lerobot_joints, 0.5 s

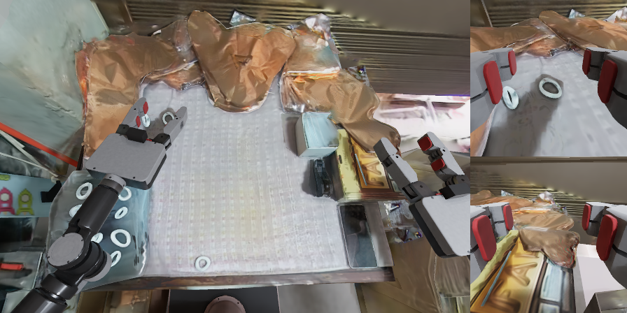R joints -132 45 -96 109 -112 -23 -31, 544 -459 148, 98 11 -19, 11 -99 -3, 106. L joints -96 -105 113 -62 93 13 -85, 702 173 63, 92 -24 -32, -26 -96 -4, 106. Camera 329 0 623, 36 -6 -93, -4 -100 5
{"right_j1.pos": -131.8, "right_j2.pos": 44.9, "right_j3.pos": -96.1, "right_j4.pos": 109.1, "right_j5.pos": -111.9, "right_j6.pos": -23.4, "right_j7.pos": -31.4, "right_grip.pos": 100, "left_j1.pos": -95.5, "left_j2.pos": -104.9, "left_j3.pos": 113.2, "left_j4.pos": -61.7, "left_j5.pos": 93.0, "left_j6.pos": 12.9, "left_j7.pos": -85.1, "left_grip.pos": 100}

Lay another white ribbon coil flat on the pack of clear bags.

{"right_j1.pos": -132.2, "right_j2.pos": 43.8, "right_j3.pos": -95.3, "right_j4.pos": 109.3, "right_j5.pos": -111.5, "right_j6.pos": -23.0, "right_j7.pos": -30.3, "right_grip.pos": 100, "left_j1.pos": -99.7, "left_j2.pos": -98.2, "left_j3.pos": 118.1, "left_j4.pos": -53.2, "left_j5.pos": 113.5, "left_j6.pos": 14.3, "left_j7.pos": -115.6, "left_grip.pos": 61}
